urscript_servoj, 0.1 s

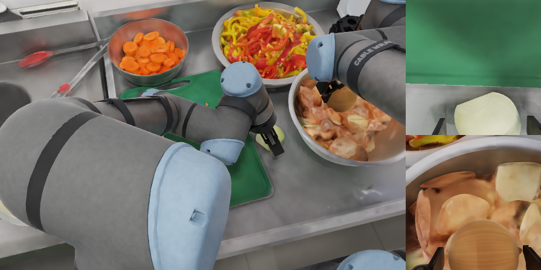R joints -94 -90 -121 -59 90 -4, 422 -443 111, 0 0 -100, 0 -100 0, 88. L joints -126 -123 -105 -27 74 -136, 410 -275 -2, 4 -37 -93, 99 12 -1, 87. Camera -9 11 811, 49 -12 -86, -23 -97 0
servoj([-1.6406, -1.5646, -2.1199, -1.0326, 1.5720, -0.0746]) # right
rq_move(0) # right
servoj([-2.1971, -2.1502, -1.8302, -0.4671, 1.2891, -2.3687]) # left
rq_move(1) # left

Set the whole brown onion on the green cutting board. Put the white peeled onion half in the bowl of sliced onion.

servoj([-1.6436, -1.5664, -2.1189, -1.0325, 1.5783, -0.0776]) # right
rq_move(120) # right
servoj([-2.1994, -2.1521, -1.8285, -0.4621, 1.2931, -2.3700]) # left
rq_move(122) # left
